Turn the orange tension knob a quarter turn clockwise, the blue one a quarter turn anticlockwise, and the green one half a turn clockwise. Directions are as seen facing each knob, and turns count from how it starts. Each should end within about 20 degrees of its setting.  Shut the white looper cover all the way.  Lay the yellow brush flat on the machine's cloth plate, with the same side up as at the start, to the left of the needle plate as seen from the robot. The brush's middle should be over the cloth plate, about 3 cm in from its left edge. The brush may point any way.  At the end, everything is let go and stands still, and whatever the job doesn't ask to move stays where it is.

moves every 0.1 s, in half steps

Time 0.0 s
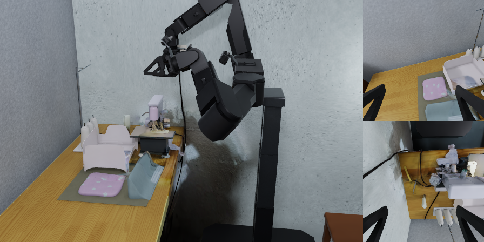C520 R486610747499600499484499401099e548517728 L467583610407536513523527593100e531597538

L503534532501514504500
L510564567500528512500
L521604584495534505500
L525604587495534507500
L523598586497534507500
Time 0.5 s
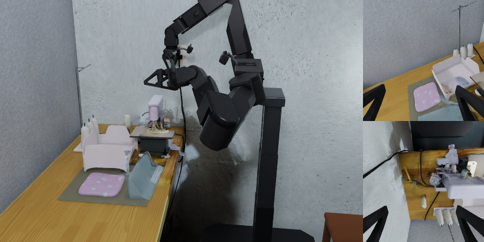C520 R486610747499600499484499401099e548517728 L467598624409527531539533586100e528606540

L521600600505538507500e445738561
L523600600509534509500e466710566
L524598593509526505500e485648561
L526574589505518507500
L529574597504514501500
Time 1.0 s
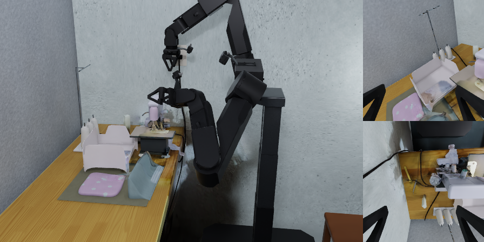C520 R486610747499600499484499401099e548517728 L471618647414516548551537578100e518646556

L532576606508508499500
L530570607510502498500
L529572609509496495494
L529566609509488495494
L532562617511486494494
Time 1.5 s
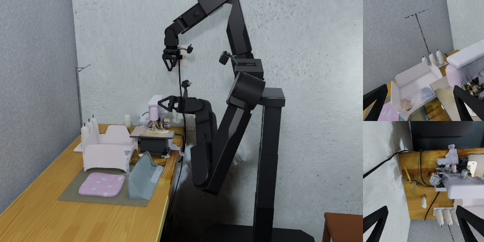C520 R486610747499600499484499401099e548517728 L479631671409506542542534585093e518677590

L532564617511484494500
L530568615509480495500
L530568615507480493500
L530570621507482493495
L530564617508480497495
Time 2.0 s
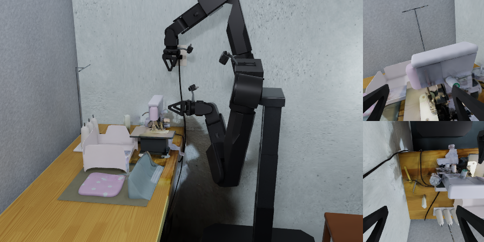C520 R486610747499600499484499401099e548517728 L486643696403502523522523595087e537693626

L523562596501486494500e534502588
L516554577497494494500e502494556
L502522538494498503500
L496504517
L497488507
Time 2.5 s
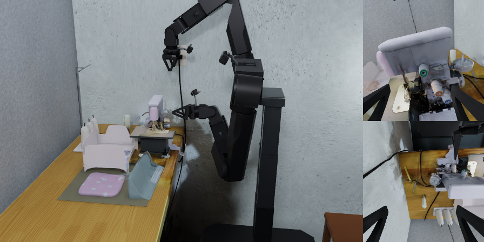C520 R486610747499600499484499401099e548517728 L489652707402506518518523596086e543693637

L497488505
L497488505
L497488505
L498492502
hold
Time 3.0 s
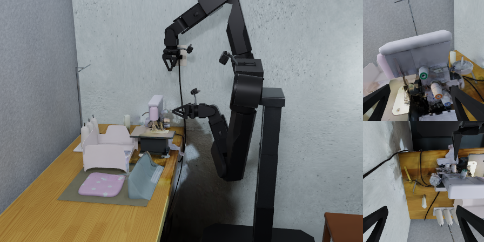C520 R486610747499600499484499401099e548517728 L489651708402505518518523596086e542693638

hold
hold
L475502508506498501460
L450504518514496500460
L438514518508496497471
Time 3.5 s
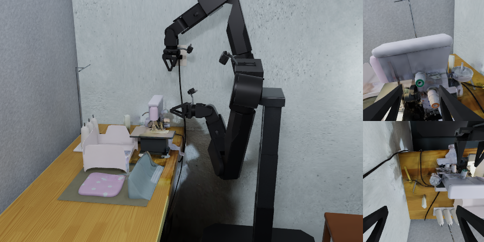C520 R486610747499600499484499401099e548517728 L484651710402503518518517597046e538691640

L436520508502496498491e427478497
L461518498500498498472e446484488
L482506499493500505472
L501516496497500496485
L504520497
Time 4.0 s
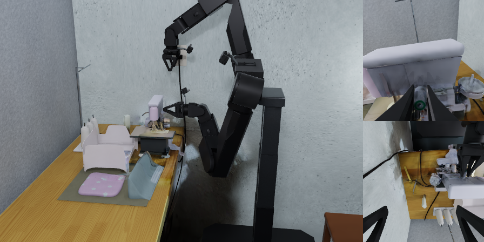C520 R486610747499600499484499401099e548517728 L477650711401502516516515597017e528688639

L504518497
L504518497
L504518497474508500506
L504518497448514502500
L503514495442518505500
L501512494442518505500e435476443
L501512492442518505500e436472449
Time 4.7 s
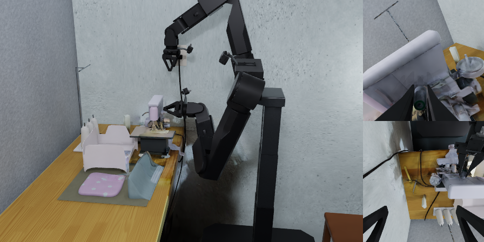C520 R486610747499600499484499401099e548517728 L477651713404506528526557578017e518685631

L500510490442516505500
L500510488442516507500
L500508488444516506500
L500506486442516507500e464474473
L498504484442514507500e473480480
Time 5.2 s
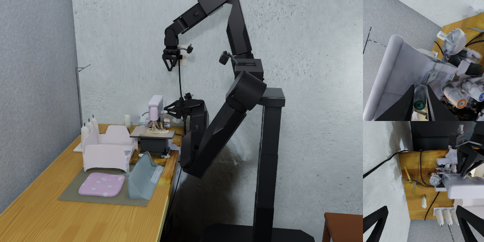C520 R486610747499600499484499401099e548517728 L478653714409518537531590531017e504676625

L497504482448512504500
L495500483445514508500
L493500483443514509500
L491500483443514511500e498498512
L491496483471504506533e522520509
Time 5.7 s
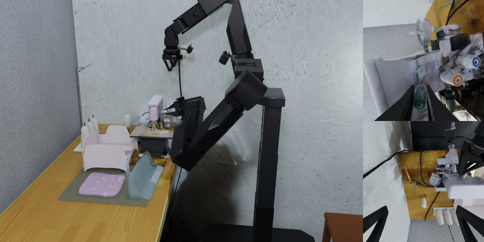C520 R486610747499600499484499401099e548517728 L478655713413532538525594478023e495669627

L494496485503492495533
L495492493502498502522
L495492493
L497492494
L497492494
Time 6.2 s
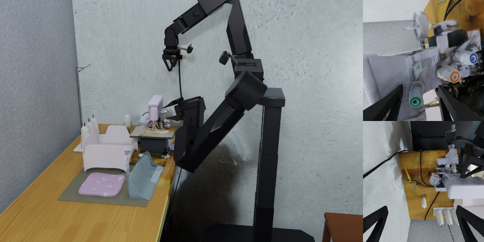C520 R486610747499600499484499401099e548517728 L478656712413534536527594478050e499672627

L497490496
L497490496526492498500
L495492497550484494500
L508514497555486488500e586568493
L510520497555484488500e599572499
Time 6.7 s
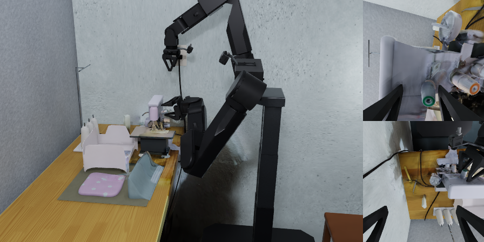C520 R486610747499600499484499401099e548517728 L476652711409520536527595515050e507678625

L510520498554482484500
L509512509555486488500
L501514508555484488500
L503526506552482484500
L502524510551482486500
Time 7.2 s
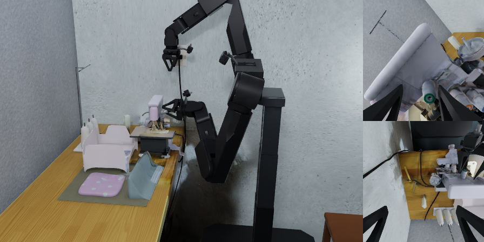C520 R486610747499600499484499401099e548517728 L477651710405508531527570566050e527689628

L502522512552484486500e552516537
L502522510552484486500e540510536
L502522514549486489500
L509522517552486486500
L507524517554486484500e530500552
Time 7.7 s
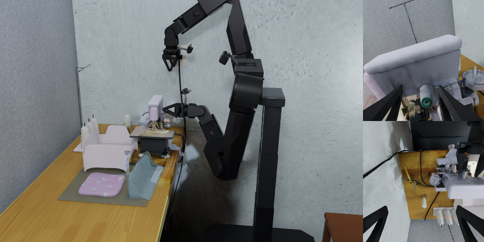C520 R486610747499600499484499401099e548517728 L477651709402502518518523596050e538692638

L502524514528490488463e503496530
L503514522500502498463
L502504512496502501477
L501502506500500500495
L501500506500500500494
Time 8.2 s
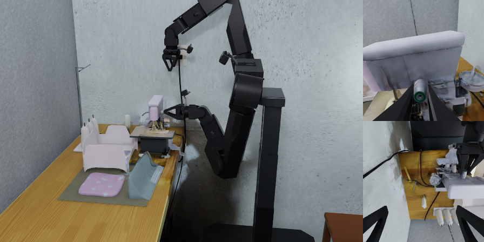C520 R486610747499600499484499401099e548517728 L478653710401503516517517597020e537691640

L501500504500500500494
L501500504476508502504
L499500504450516506500
L498498502443520509500
L498498502443520511500e409472445
L498498502445520508500e410466451
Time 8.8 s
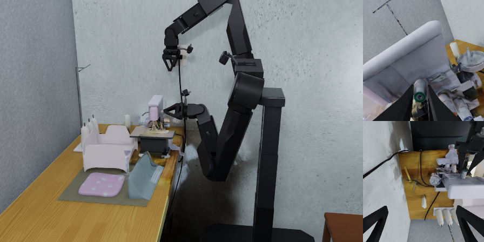C520 R486610747499600499484499401099e548517728 L478653711404509526526556578020e525688631

L500498502443520511500
L500500502445518508500
L498500502443520509500
L498498502443520509500
L498500500443520509500e460472490
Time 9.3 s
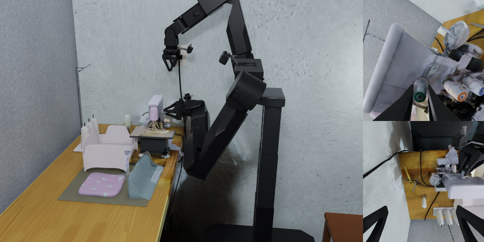C520 R486610747499600499484499401099e548517728 L478654711408519534531590532020e507678624

L498500500445520508500e469476499
L498498500448516504500
L498500502444516506500
L498500500445518508500e469472521
L498500500468510505519e492492515
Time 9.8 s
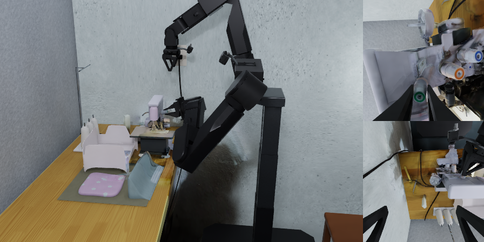C520 R486610747499600499484499401099e548517728 L478654711412531537525595480022e497670625

L496498503498500498519
L498502502502500498513
L500502502
hold
L502504502
L503504504
L503504504
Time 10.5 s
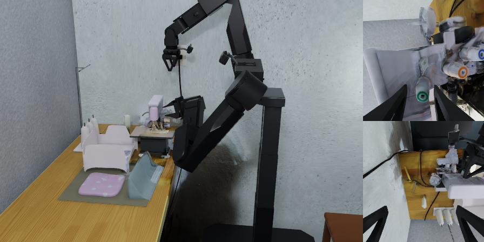C520 R486610747499600499484499401099e548517728 L477653711412531537525595480038e498671626

L502504502
L500504500
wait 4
L530498497498500500500
L560494495498498502500
L564516510501498508500e597570540
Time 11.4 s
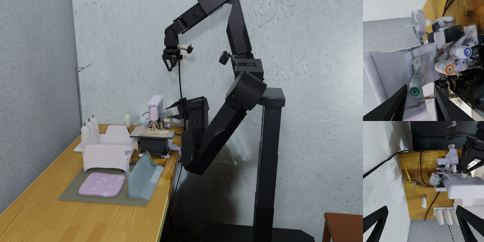C520 R486610747499600499484499401099e548517728 L483655711411531533524594477038e507678631

L543534520497498519500e552534512
L519560521482496527500
L512580523476492530500
L508588523475494524500
L506584523479496519500e524514498
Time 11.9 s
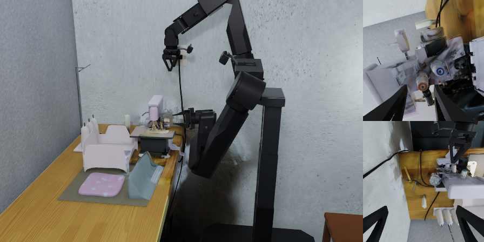C520 R486610747499600499484499401099e548517728 L487666717404511525503595470038e513682633

L492560515488498512500e532518497
L490558512493500497500
L467520507
L450504506e492496499
L458492500499498506475e492496499
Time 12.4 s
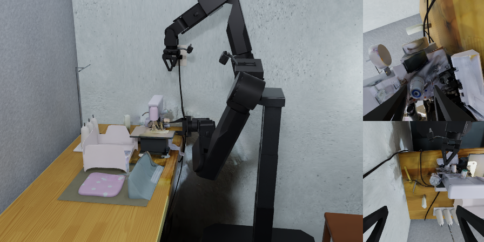C520 R486610747499600499484499401099e548517728 L482676720404511525502594466032e517684632

L477492495499496504475
L494496501498500502487
L496500499498500502493
L496502499496500501493
L496500499496500503493
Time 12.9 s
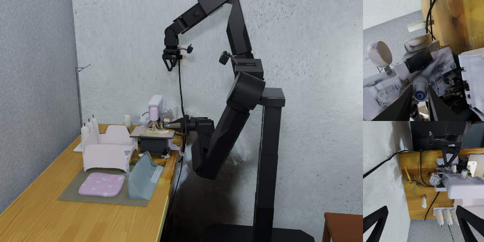C520 R486610747499600499484499401099e548517728 L481675720403511524502594466021e517684632

L496500499524500498490
L496500499550498494490
L498502498556496494490
L496502499556494494490
L496502499556496494490
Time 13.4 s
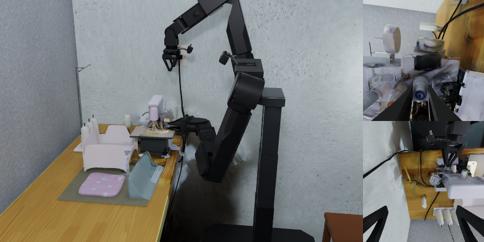C520 R486610747499600499484499401099e548517728 L481675720404504526507599512021e524688630

L496502499556494494490
L496502499555494492490
L496502499557494491490
L496502499557494491490e515504522
L496502501557494491490e508500527
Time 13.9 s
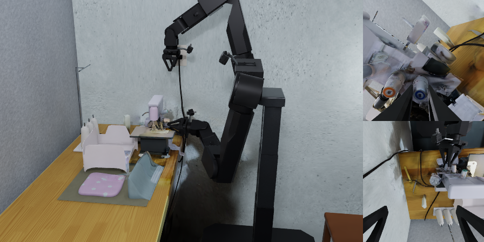C520 R486610747499600499484499401099e548517728 L481674719403496523512577563021e532691633

L498504502556496494490
L498504500555494492490
L496502501555494492490
L496502501557494491490e492490540
L496504503529496494516e481490523
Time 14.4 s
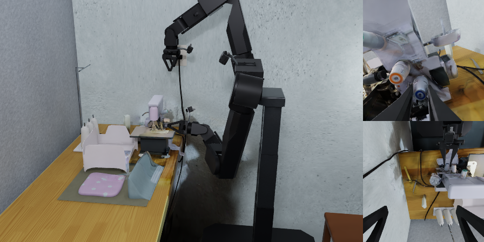C520 R486610747499600499484499401099e548517728 L481674719402493516513533593022e535691641

L497502505502500502516
L498500500496500503512
L498496498
L498492498
L498494498
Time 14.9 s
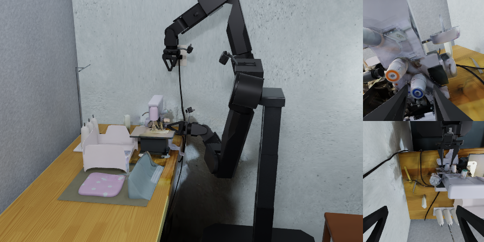C520 R486610747499600499484499401099e548517728 L481675720402493516513534593035e534690641

L498494498
L498494498
L500496498
hold
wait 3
L526496496
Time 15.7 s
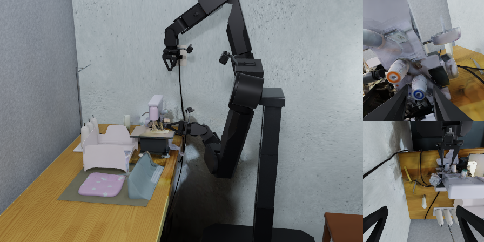C520 R486610747499600499484499401099e548517728 L481674719402491516512535593035e534690641

L551492492
L546478485504500497500
L531468479504498497500
L498456476505496503500e484498488
L483462478506496501500e469492493
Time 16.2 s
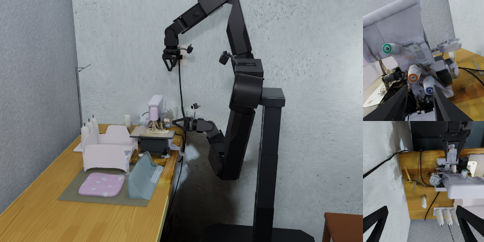C520 R486610747499600499484499401099e548517728 L486668716401491514510535593035e538691639

L464474491
L458484502
L472498502502500500478
L488500502500498500478
L498510500499498496488
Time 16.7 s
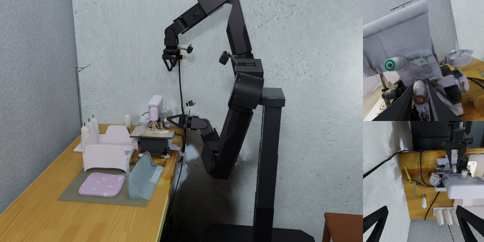C520 R486610747499600499484499401099e548517728 L481664716402488514509534594021e530689639

L498510498499498496493e496498501
L498510498500498498493e496498501
L498508500500500498493
L498508500474500500490
L498508500448500502490
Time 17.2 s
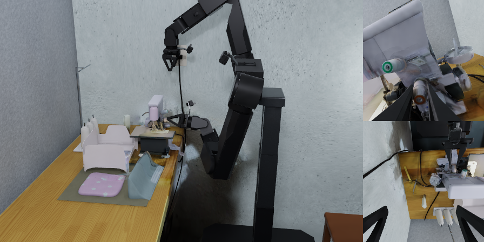C520 R486610747499600499484499401099e548517728 L481664716402489515508546588021e529689637

L498506498442502503490
L497506496442502503490
L497504494440502505490e454484464
L497504492440502505490e455482468
L497502494440502505490
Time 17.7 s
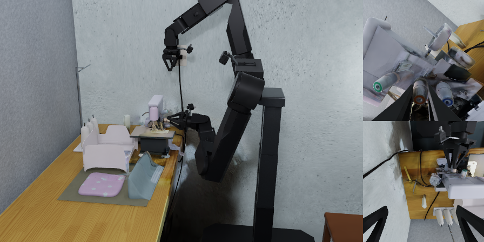C520 R486610747499600499484499401099e548517728 L481665717402495521507586550021e521687630

L497502492442502505490
L497502492442502507490
L497500490442502507490e484492490
L497498490442502507490e495498497
L494496487446498504490
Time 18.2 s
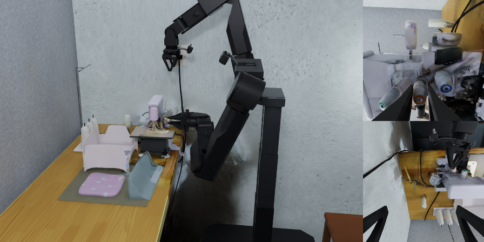C520 R486610747499600499484499401099e548517728 L481666717403503525502600495021e515683629

L495494491444498504490
L497494490444498506490
L497494490470498505516e502500510
L497492492494498503516e514510502
L497492492504496499512
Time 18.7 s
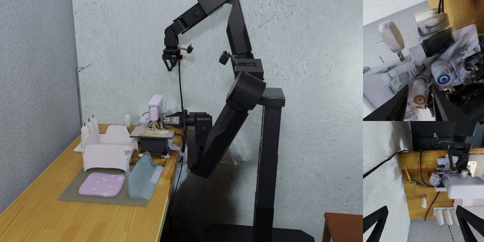C520 R486610747499600499484499401099e548517728 L479666715403507521499594465034e512681632

L508496501
L508498501
L508500501
L508498501
L506496501
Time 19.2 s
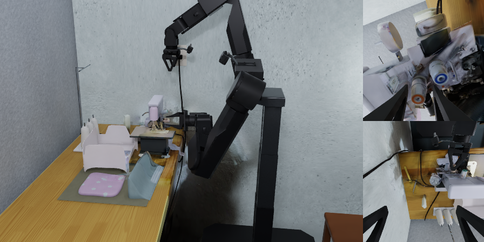C520 R486610747499600499484499401099e548517728 L479667715403508521500594465035e513682632

L504494501
L502496502
hold
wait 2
L532500499
L560502495
